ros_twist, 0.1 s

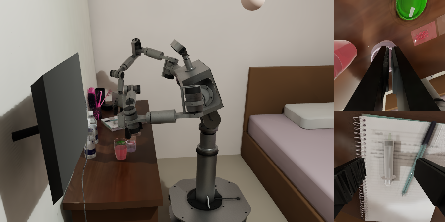R 609 -343 84, 12 8 -99, 53 -85 0, 71. L 536 42 90, 0 0 -100, -51 -86 0, 4. Base. Camera 494 1690 848, -11 -93 -34, -99 12 0

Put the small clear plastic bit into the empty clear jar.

right_twist: {linear: {x: 0.002, y: 0.001, z: 0.041}, angular: {x: 0.00, y: 0.00, z: 0.00}}
right_gripper: {position: 0.072}
left_twist: {linear: {x: 0.000, y: 0.000, z: 0.000}, angular: {x: 0.00, y: 0.00, z: 0.00}}
left_gripper: {position: 0.003}
cmd_vel: {linear: {x: 0.000, y: 0.000}, angular: {z: 0.00}}
